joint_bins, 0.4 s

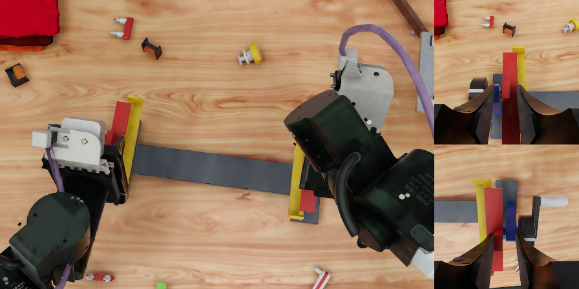R joints 38 85 66 -48 20 40, 275 -142 135, 50 -5 -86, -12 -99 -1, 27. L joints -40 67 24 23 -31 -10, 308 150 135, 94 -13 -31, -14 -99 0, 28. Camera 148 -1 755, 24 0 -97, 0 -100 0

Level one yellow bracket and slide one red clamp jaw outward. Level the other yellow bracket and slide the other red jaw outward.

126 126 150 104 127 126 79 128 113 145 96 128 127 80
